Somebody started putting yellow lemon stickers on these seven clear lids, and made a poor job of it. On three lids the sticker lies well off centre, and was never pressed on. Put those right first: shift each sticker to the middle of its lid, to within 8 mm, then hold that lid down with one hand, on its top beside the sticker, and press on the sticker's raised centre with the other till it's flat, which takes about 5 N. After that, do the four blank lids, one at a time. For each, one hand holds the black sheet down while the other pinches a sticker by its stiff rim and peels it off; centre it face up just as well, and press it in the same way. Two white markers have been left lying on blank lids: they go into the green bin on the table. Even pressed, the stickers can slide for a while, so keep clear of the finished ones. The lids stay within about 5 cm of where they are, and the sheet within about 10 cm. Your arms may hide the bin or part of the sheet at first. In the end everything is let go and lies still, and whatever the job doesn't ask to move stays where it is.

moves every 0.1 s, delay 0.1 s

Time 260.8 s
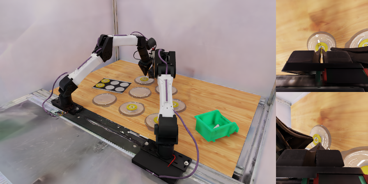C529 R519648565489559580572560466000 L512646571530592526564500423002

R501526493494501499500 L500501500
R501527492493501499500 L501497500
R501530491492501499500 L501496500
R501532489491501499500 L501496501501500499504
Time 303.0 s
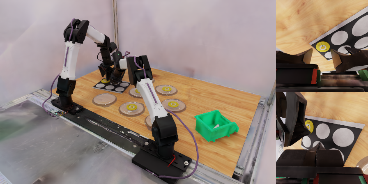C529 R457653551474567569589544491000 L443651568513599510558501418073

R503518497496500498500 L498521493494500503500
R503522495495500498500 L498518494495500503500
R504524494494500497500 L498516494496500502500
R504526493494500497500 L498516494496500502500
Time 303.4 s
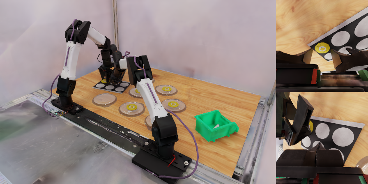C529 R457654551474568568589544491000 L443654568511599507558499418073

R505528493494500497500 L498516494496500502500
R505527493494500497500 L499515496496500502500
R505530492493500497500 L499516496496500502500
R506531491493500496500 L499516496496500502500
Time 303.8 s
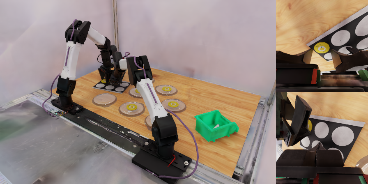C529 R457654550474569568590543490000 L442655567511599506558499418073

R506531491493500496500 L499515497496500502500
R506531491493500496500 L500514497497500502500
R506531491493500496500 L500514497497500502500
R506531491493500496500 L500514497497500502500
R505530491493500496500 L499514497497500502494
R505530492493500497500 L499513497497500502494
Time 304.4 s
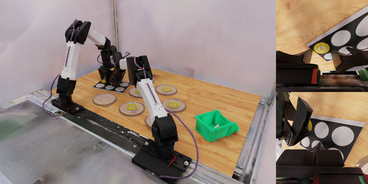C529 R457655550474569568590543490000 L442655567511599506558499418073

R505530492493500497500 L499513497497500501487
R505530492494500497500 L500513496496500501487
R505530491494500497500 L500513496496500501487
R505530491494500497500 L501513495496500501487
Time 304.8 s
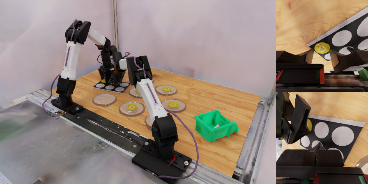C529 R457655550474569567590543490000 L442655567510599507558500418062

R505530491494500497500 L500513495496500501487
R505530491494500497500 L500513496496500501487
R505530491494500497500 L500513496496499501487
R505530492494500497500 L500513496496500501494
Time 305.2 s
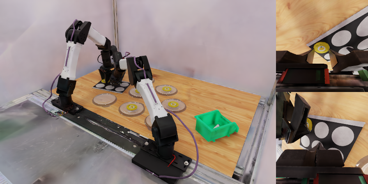C529 R457655550474569567590543490000 L442655567510599506558499418057

R505530492494500497500 L500513496496500501494
R505530492494500497500 L500513496496500501494
R506530492494500497500 L500513496496500501504
R505530492494500497500 L500513496496500501500
R505530491494500497500 L500513496496500501500
R505530491494500497500 L500513496496500501500
R505530491494500497500 L500513496496500501500
R505530491494500497500 L501513496496500501500
R505530491494500497500 L501513496496500501500
R505530492494500497500 L502506499498500500500
R505530491494500497500 L502500502500499499500
R505530492494500497500 L504492506503499498500
R505530492494500497500 L505483510505499497500
R505530492494500497500 L507477513507500497500
R505530491494500497500 L507471516509499496500
R505529492494500497500 L508471515509500496500
R505530491494500497500 L507472516509499496500
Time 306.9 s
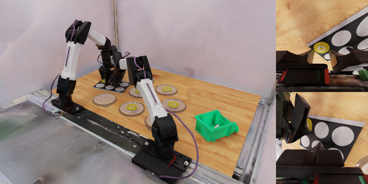C529 R457655550474569567590543490000 L442655567510599506558499418057

R505530491494500497500 L508473516509500496500
R506530491494500497500 L506478513507499497500
R506530491494500497500 L505482511506500498500
R505530491494500497500 L505483510506499498500
